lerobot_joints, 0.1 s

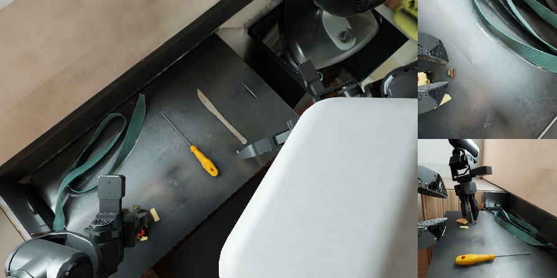R joints 6 -88 54 -134 -115 -1 21, 222 -91 174, 34 88 -32, 0 -34 -94, 33. L joints 80 128 34 -122 99 19 29, 310 187 20, 22 -21 -95, -68 -73 0, 30. Camera 166 58 877, 18 -16 -97, -66 -75 0
{"right_j1.pos": 5.5, "right_j2.pos": -87.8, "right_j3.pos": 54.3, "right_j4.pos": -133.7, "right_j5.pos": -115.1, "right_j6.pos": -1.3, "right_j7.pos": 21.4, "right_grip.pos": 35, "left_j1.pos": 80.3, "left_j2.pos": 128.2, "left_j3.pos": 34.3, "left_j4.pos": -121.7, "left_j5.pos": 99.0, "left_j6.pos": 19.0, "left_j7.pos": 28.7, "left_grip.pos": 32}

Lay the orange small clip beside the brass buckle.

{"right_j1.pos": 5.5, "right_j2.pos": -87.8, "right_j3.pos": 54.3, "right_j4.pos": -133.7, "right_j5.pos": -115.1, "right_j6.pos": -1.3, "right_j7.pos": 21.4, "right_grip.pos": 36, "left_j1.pos": 75.9, "left_j2.pos": 125.4, "left_j3.pos": 33.9, "left_j4.pos": -124.8, "left_j5.pos": 100.2, "left_j6.pos": 22.0, "left_j7.pos": 28.7, "left_grip.pos": 34}
